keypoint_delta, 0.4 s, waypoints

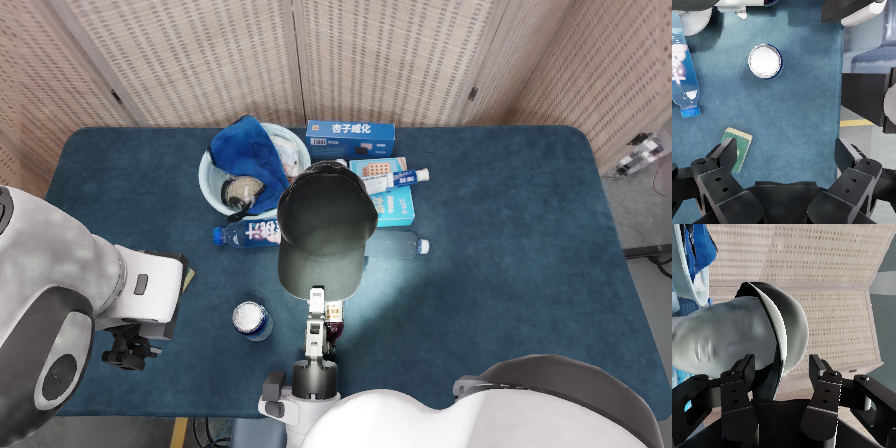R -27 649 145, 3 -25 97, 0 -97 -25, 49. L -249 560 97, 0 100 -1, -4 -1 -100, 85. Camera 857, 1 92 40, 100 -1 0

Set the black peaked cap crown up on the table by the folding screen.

R499499505502489496502517505
